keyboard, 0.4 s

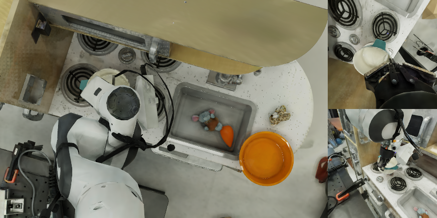R -146 1223 84, -17 99 1, 12 3 -99, 5. Camera 1335, 0 100 8, 100 0 0

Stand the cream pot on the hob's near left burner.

> a41 f23 w20 q11 x5
